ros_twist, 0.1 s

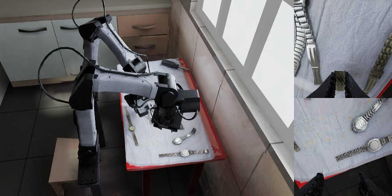R 315 -222 161, 10 23 -97, 91 -42 0, 41. L 227 6 31, 0 0 -100, -94 -34 0, 13. Camera 149 -784 884, 11 71 -70, 99 -15 1

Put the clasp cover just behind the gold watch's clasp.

right_twist: {linear: {x: 0.000, y: 0.000, z: 0.000}, angular: {x: 0.00, y: 0.00, z: 0.00}}
right_gripper: {position: 0.042}
left_twist: {linear: {x: 0.003, y: -0.030, z: -0.013}, angular: {x: 0.00, y: 0.00, z: 0.00}}
left_gripper: {position: 0.000}
